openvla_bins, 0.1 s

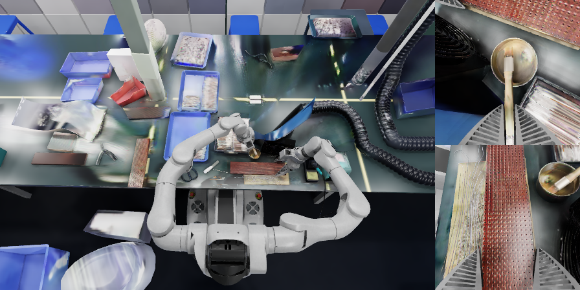R 348 135 1463, -41 41 82, 4 -89 46, 76. L 197 -16 1517, 30 26 92, -87 46 16, 12. Camera 1393, -2 -46 -89

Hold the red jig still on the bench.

128 128 128 128 128 128 154 126 125 123 128 128 128 18
